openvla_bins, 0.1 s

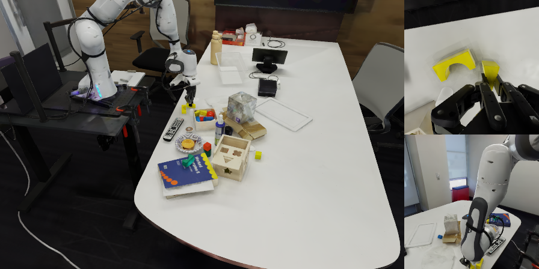R -71 -196 1723, 0 78 62, 35 -58 73, 17. Camera 955, 0 -78 -63

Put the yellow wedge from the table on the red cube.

127 127 127 128 127 129 1
